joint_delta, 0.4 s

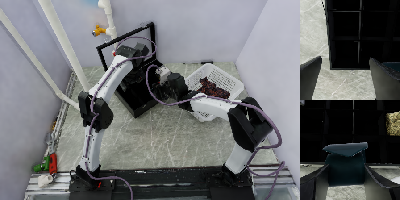R joints 36 101 64 11 0 -2, 410 -11 143, 72 52 -45, 60 -80 3, 52. L joints -28 127 134 -84 -27 -61, 423 131 186, 39 30 -87, 59 -81 -1, 80. Camera -141 32 851, 57 0 -82, -2 -100 -2

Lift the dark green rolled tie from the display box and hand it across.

R610510394767610538480 L500500500500500500501
